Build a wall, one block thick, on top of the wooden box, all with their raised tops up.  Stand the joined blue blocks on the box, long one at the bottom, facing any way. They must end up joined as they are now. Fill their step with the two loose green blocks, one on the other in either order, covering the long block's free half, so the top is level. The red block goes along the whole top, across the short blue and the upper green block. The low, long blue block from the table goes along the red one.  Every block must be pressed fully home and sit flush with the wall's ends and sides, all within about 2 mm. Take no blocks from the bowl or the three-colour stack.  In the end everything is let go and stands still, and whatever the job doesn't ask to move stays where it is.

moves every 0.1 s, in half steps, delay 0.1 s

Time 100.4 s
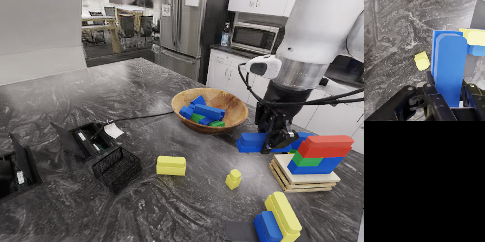C536 R562574331500600501507501400032e680489310

R597462520
R599470520
R599476520
R599486522
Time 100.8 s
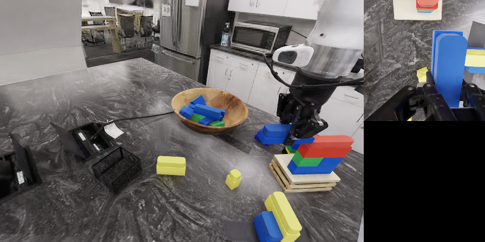C536 R576570334500600500507500400032e693493307

R601492524
R601500526
R601504528
R597506528
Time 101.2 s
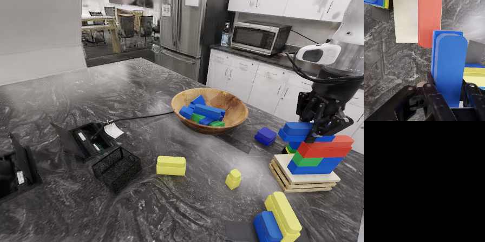C536 R590570336500600498507498400032e705499303

R589506528
R575502527
R563500525
R553498524
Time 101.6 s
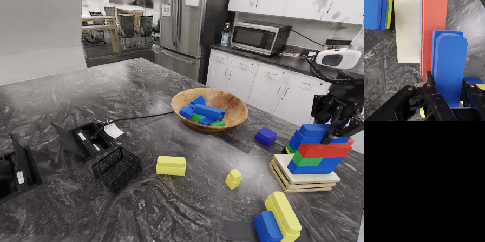C536 R601572338499600498507498400032e714506300

R543496522
R537494523
R531492523
R525490521
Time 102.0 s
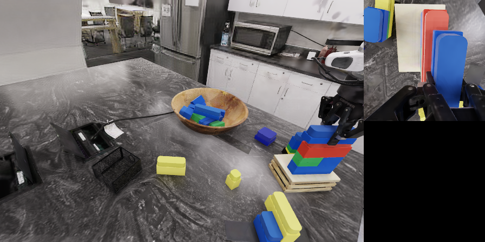C536 R606574339498600498508498400032e719511298

R523490521
R525490521
R527490521
R523490521
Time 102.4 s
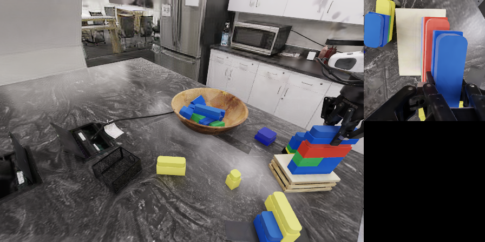C536 R608574339498600498508498400032e721513298

R519488519
R515488519
R513486519
R511486520
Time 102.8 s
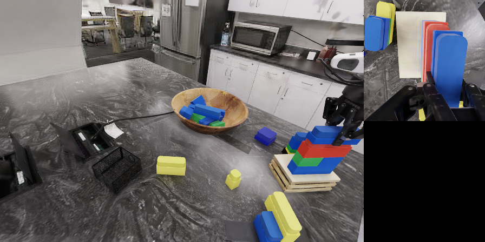C536 R609574339498600498508498400032e722514297

R511486520
R507486516
R502486510
R500486506
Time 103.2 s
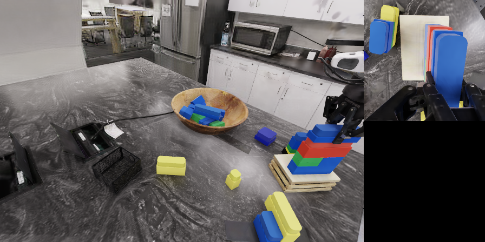C536 R611574342499600499509499400032e721514296

R498490502
R496496500
R496500498
R496502498
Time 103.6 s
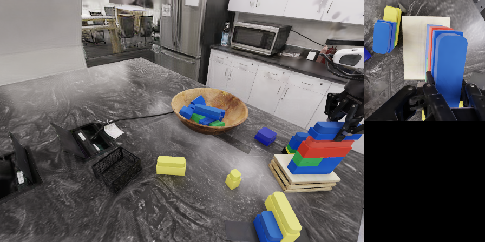C536 R611572342499600500509500400032e721514295

R496502498
R498502500
hold
hold
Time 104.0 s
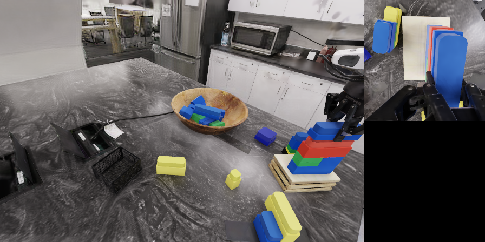C536 R610573342500600500509500400032e721513295

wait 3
R504506498
R508512498
R508512498
R508514498
R508514498
R508514498
R506514498
R506514498
R506514498
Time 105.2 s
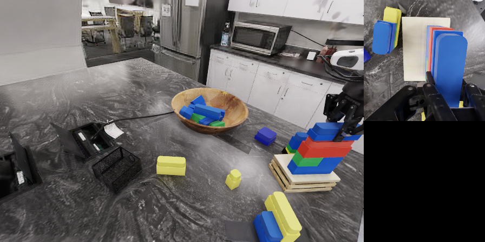C536 R611574342501600499509499400032e720513295

R504510500
R500506500
R498504502
R496504502
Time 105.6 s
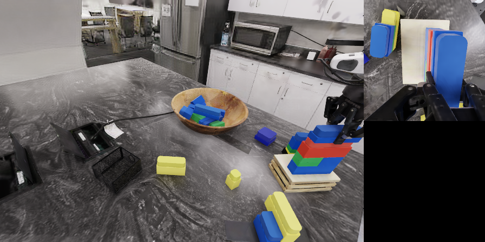C536 R612575341501600499509499400032e721514295

R496504502
R496504502
R496504502
R496502502
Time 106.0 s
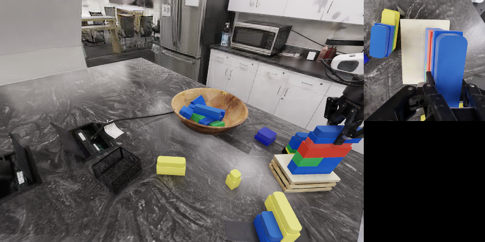C536 R612575341501600500509499400032e721514295

R496502502
R496504502
R498506502
R498510500
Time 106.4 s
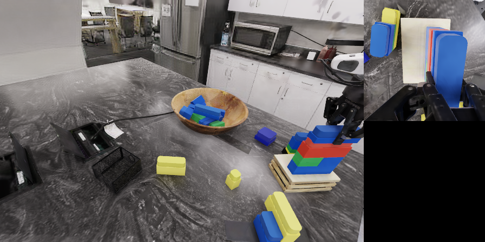C536 R611575342500600500509500400032e722515295

R500512500
R502516500
R502514498
R502514498
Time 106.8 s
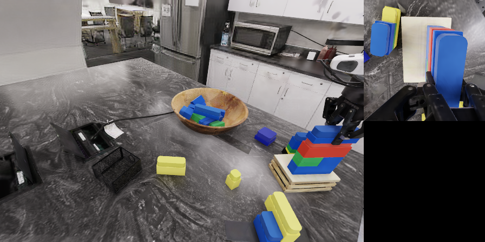C536 R611576342499600500509500400032e722515295

R502514498
R502512498
R502512498
R502512498
R504510498
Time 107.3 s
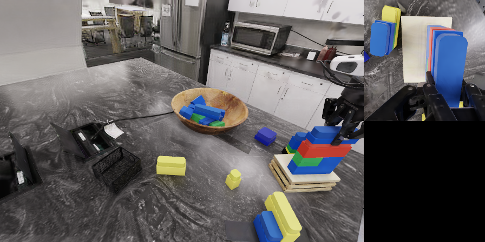C536 R611577342499600500509500400032e722515295

R502504498
hold
R500496500
R500496500
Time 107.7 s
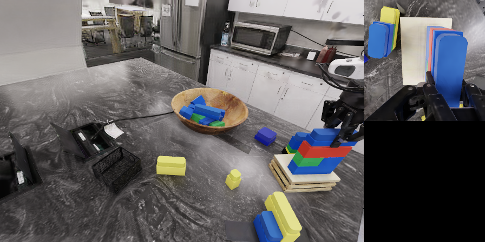C536 R611578342499600500509500400032e722515295

R500496500
R500496500
R500496500
R500496500
R500496500
R500496500
R500502500
R500508500
R500512500
R502518500
R502522500
R502524500
R500520500
R500516500
R500514500
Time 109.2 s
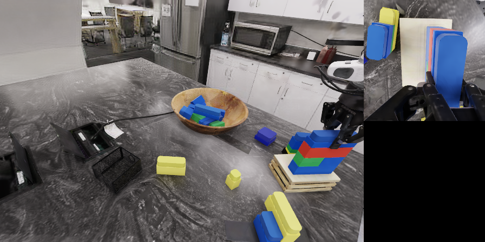C536 R612579341500600499509499400032e722515295

R498512500
R498510500
R498510500
R498510500
R498510500
R498510500
R498510500
R498510500
R498510500
R498510500
R500510500500500500520
R500510500500500500520
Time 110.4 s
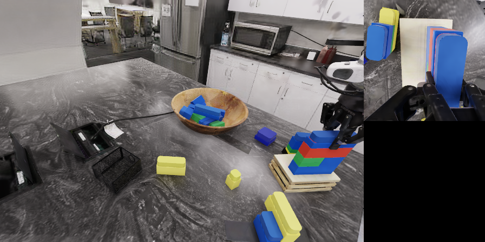C536 R612580342500600500509500400032e722515295

R500510500500500500520
R498504500500500500514
R496492500500500502505
R496486500
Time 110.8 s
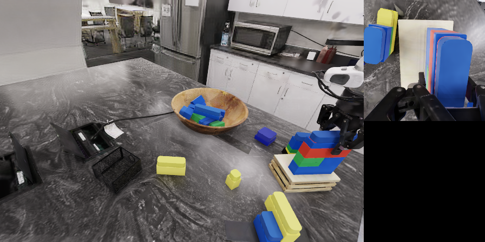C536 R612583342501600499509499400052e722515295

R496486500
R498486500
R498488498
R498490498
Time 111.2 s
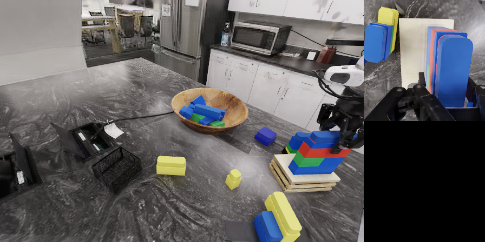C536 R611582342500600500509500400052e722515295

R500494498
R502498496
R504476496498500498536
R504452496498500498536
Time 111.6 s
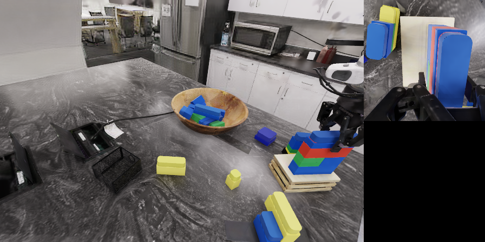C536 R611581342499600500509500400055e722515295

R504414498500502498533
R502386498500502498524
R500390498500502498515
R498406498498502498506
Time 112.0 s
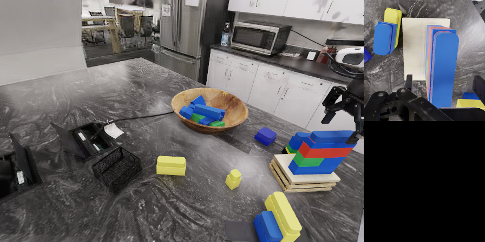C536 R612567342498600500509501400088e722515295

R496444498
R496474498498500494500
R496494498498500494500
R496502498498500494500
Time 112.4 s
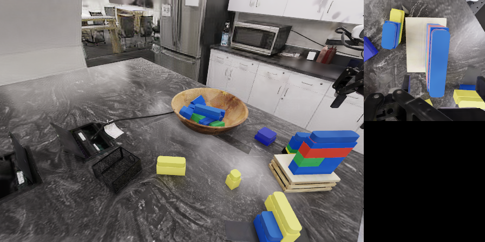C536 R612560342497600501509501400088e721514295

R498504498498502494500
R498502498
hold
hold
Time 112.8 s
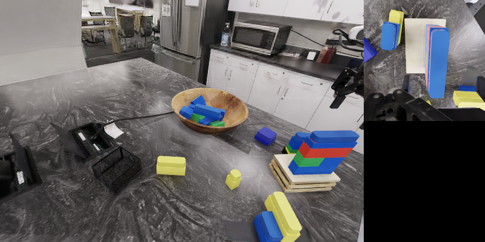C536 R612560342499600500508500400088e720513296

hold
hold
hold
hold
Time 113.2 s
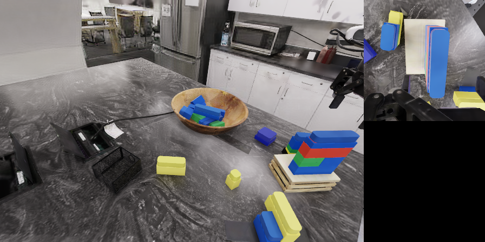C536 R611560342500600499508499400088e719512296

hold
hold
hold
hold
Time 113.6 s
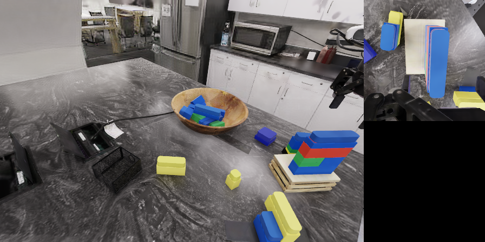C536 R611560342500600500508499400088e719512296

hold
hold
hold
hold
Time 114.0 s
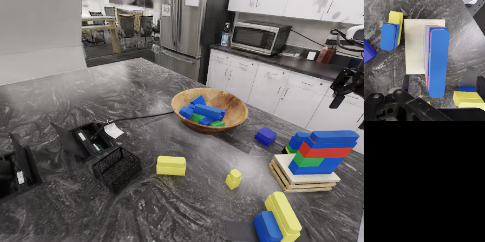C536 R611560342500600500508500400088e719512296

hold
hold
hold
hold
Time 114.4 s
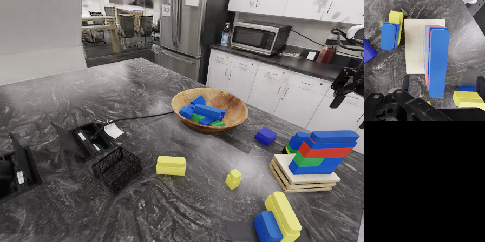C536 R611560342500600500508500400088e720512296

done
